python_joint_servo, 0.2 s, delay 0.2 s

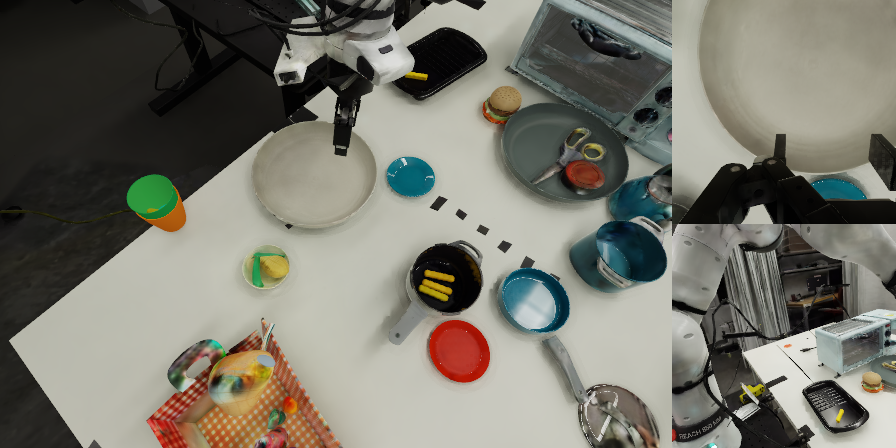R joints 8 35 -50 -121 38 145 -99, 426 -417 127, 1 -13 -99, -54 83 -12, 63. Camera 699 -755 654, -29 34 -89, 76 65 0
arm.servo_j([0.137, 0.605, -0.881, -2.118, 0.662, 2.539, -1.736])
arm.gripper.move(0.063)

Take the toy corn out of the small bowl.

arm.servo_j([-0.046, 0.763, -0.804, -1.875, 0.690, 2.469, -1.782])
